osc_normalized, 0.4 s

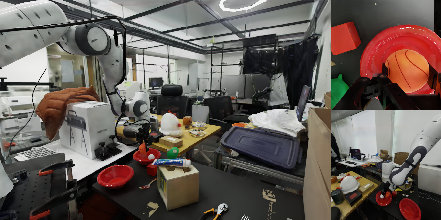R 603 266 103, 0 0 -100, -21 98 0, 55. Camera 205 -571 519, 55 82 -19, 83 -56 -2

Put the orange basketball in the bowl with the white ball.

[-0.002, 0.027, -0.139, 0.005, 0.003, -0.008, 0.63]
